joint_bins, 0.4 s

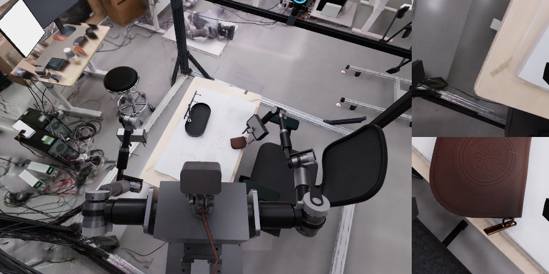R joints 153 -75 -123 -26 65 97 -113, 597 -277 55, -20 48 -85, 92 39 0, 82. L joints -111 -86 103 -110 -10 132 -17, 466 428 174, -2 2 -100, 1 -100 -2, 82. Camera -142 -20 1408, 48 2 -88, 2 -100 -1

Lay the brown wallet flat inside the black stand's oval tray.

130 124 126 144 128 122 116 255 128 128 128 128 128 128 128 255
